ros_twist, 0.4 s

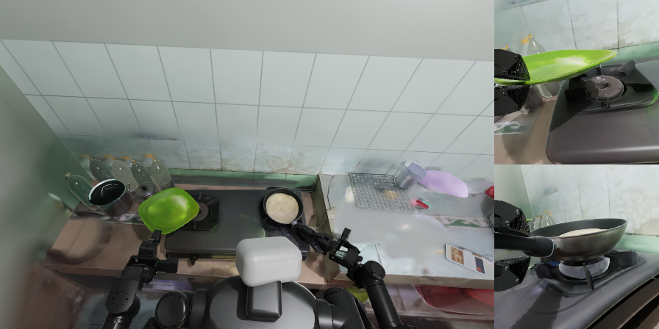R 406 -189 258, 55 78 -30, -28 -17 -95, 26. L 312 445 319, 84 8 -53, -54 11 -83, 4. Camera -89 49 1310, 64 3 -76, 7 -100 3

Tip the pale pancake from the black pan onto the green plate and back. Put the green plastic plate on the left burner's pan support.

right_twist: {linear: {x: 0.000, y: 0.000, z: 0.000}, angular: {x: 0.00, y: 0.00, z: 0.00}}
right_gripper: {position: 0.000}
left_twist: {linear: {x: 0.018, y: -0.045, z: 0.021}, angular: {x: 0.03, y: 0.08, z: -0.10}}
left_gripper: {position: 0.000}
